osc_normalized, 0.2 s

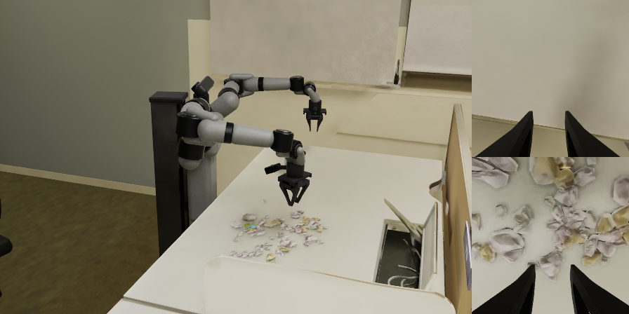R 393 -344 115, -1 -1 -100, 56 83 -1, 31. L 470 419 130, 0 -1 -100, -100 0 0, 28. Base. Camera 393 -1880 823, -11 93 -34, 99 12 0

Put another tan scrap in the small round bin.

[-0.005, -0.339, -0.104, 0.004, -0.010, 0.021, 0.29, 0.000, 0.000, 0.000, 0.000, 0.000, 0.000, 0.37, 0.000, 0.000, 0.000]
